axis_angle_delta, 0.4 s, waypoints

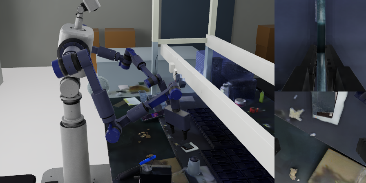R 530 -358 99, 18 10 -98, 51 -86 1, 82. L 609 36 33, 40 1 -91, 1 -100 0, 8. Camera 122 -1766 869, 12 93 -34, 99 -13 0

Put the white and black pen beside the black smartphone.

right position: 0.0 0.0 0.0; gripper: 8.2
left position: -0.1 0.0 -1.4; gripper: 0.0
